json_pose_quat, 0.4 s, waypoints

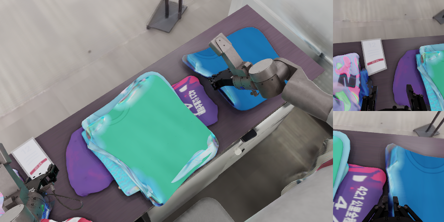R 457 -387 63, 62 5 -78, 8 -100 0, 9. L 466 194 171, 62 -18 -76, -12 -98 14, 56. Camera 125 59 943, 34 -26 -90, -61 -79 0
{"right": {"position": [0.457, -0.387, 0.063], "rotation": [0.014, -0.943, -0.037, -0.330], "gripper": 0.009}, "left": {"position": [0.466, 0.194, 0.171], "rotation": [0.086, 0.938, -0.034, 0.333], "gripper": 0.056}}

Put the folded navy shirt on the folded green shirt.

{"right": {"position": [0.462, -0.366, 0.100], "rotation": [0.012, -0.938, -0.038, -0.343], "gripper": 0.000}, "left": {"rotation": [0.090, 0.939, -0.038, 0.330]}}
